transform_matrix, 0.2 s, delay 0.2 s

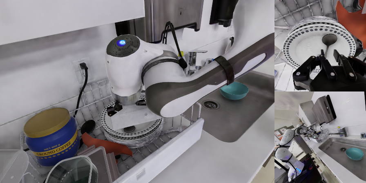R 692 410 121, 37 -13 -92, 37 93 1, 36. Camera 294 617 519, 70 -47 -54, -60 -80 -9
matrix: -0.852 0.373 0.367 0.692 0.348 0.928 -0.134 0.410 -0.391 0.013 -0.920 0.121; gripper: 0.036

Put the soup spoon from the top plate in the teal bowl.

matrix: -0.853 0.405 0.329 0.700 0.380 0.915 -0.139 0.408 -0.357 0.007 -0.934 0.111; gripper: 0.035
